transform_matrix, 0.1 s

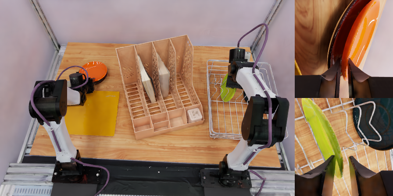R 387 -385 126, 45 -39 -81, -35 -90 24, 24. L 477 319 28, 81 13 -57, 57 6 82, 7. Camera -189 -7 953, 52 3 -85, 3 -100 -2
right matrix: 0.822 -0.353 0.446 0.387 -0.176 -0.904 -0.390 -0.385 0.541 0.242 -0.805 0.126; gripper: 0.024
left matrix: -0.143 0.568 0.810 0.477 0.989 0.062 0.131 0.319 0.024 0.820 -0.571 0.028; gripper: 0.007

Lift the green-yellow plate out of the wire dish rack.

right matrix: 0.822 -0.353 0.446 0.387 -0.177 -0.904 -0.390 -0.386 0.541 0.241 -0.806 0.126; gripper: 0.020
left matrix: -0.143 0.567 0.811 0.477 0.990 0.062 0.130 0.319 0.023 0.821 -0.570 0.028; gripper: 0.000
